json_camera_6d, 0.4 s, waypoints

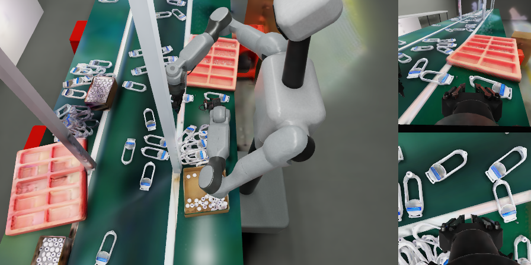R -116 -119 1468, -1 50 86, 27 -83 49, 20. L 49 -192 1514, -20 -43 88, 97 -20 12, 27. Camera 1272, 0 -51 -86
{"right": {"position": [-0.116, -0.119, 1.468], "rotation": [-0.963, -0.236, 0.132, 0.270, -0.831, 0.486], "gripper": 0.020}, "left": {"position": [0.049, -0.192, 1.514], "rotation": [-0.123, -0.882, -0.454, 0.972, -0.199, 0.124], "gripper": 0.027}}

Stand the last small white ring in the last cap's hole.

{"right": {"position": [-0.055, -0.204, 1.528], "rotation": [-0.957, -0.250, 0.148, 0.291, -0.827, 0.482], "gripper": 0.020}, "left": {"position": [0.056, -0.114, 1.430], "rotation": [-0.133, -0.892, -0.433, 0.973, -0.201, 0.116], "gripper": 0.028}}
